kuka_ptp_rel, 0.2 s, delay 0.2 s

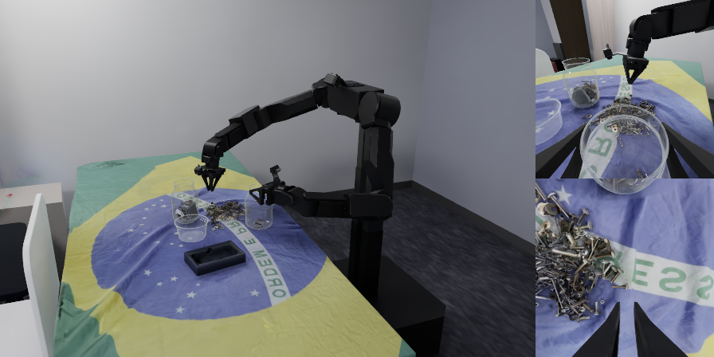R joints -67 22 80 -58 -70 4 70, 581 -130 77, 12 10 -99, 64 -76 0, 14. L joints 16 -25 -9 86 37 -53 -18, 456 126 150, 50 -86 -8, -87 -50 1, 73. Camera 985 1688 796, -32 -88 -34, -94 34 0

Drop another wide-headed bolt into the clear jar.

R: PTP_REL {A1 0.38, A2 -0.31, A3 0.16, A4 0.86, A5 0.20, A6 0.43, A7 -0.65}
R: GRIP(15.1)
L: GRIP(66.2)
